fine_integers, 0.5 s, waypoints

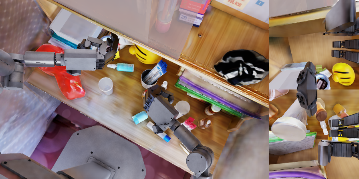R 486 -148 123, 61 -20 -77, -57 -78 -25, 51, tips -59 -61 140, -71 -119 138, -47 -137 136, -6 -90 64. L 529 185 306, 83 45 -35, 54 -81 25, 70, tips -58 73 136, -71 149 129, -49 177 130, -11 105 33. Camera 247 -128 1093, 23 12 -97, 47 -88 0
48609,-14822,12335,-27398,10208,-10608,5072,-5878,-6115,13993,-7129,-11949,13821,-4703,-13688,13637,-558,-9014,6431,52902,18499,30597,-22997,-9175,-17120,6974,-5791,7259,13580,-7071,14897,12853,-4948,17651,12998,-1101,10488,3269

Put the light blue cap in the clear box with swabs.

45896,-14527,12885,-26900,11286,-11579,5383,-5879,-6159,13965,-7089,-11873,13781,-4706,-13695,13640,-565,-8998,6376,52907,18497,30596,-23002,-9180,-17118,7160,-5771,7301,13546,-7063,14880,12850,-4935,17625,12997,-1115,10489,3224
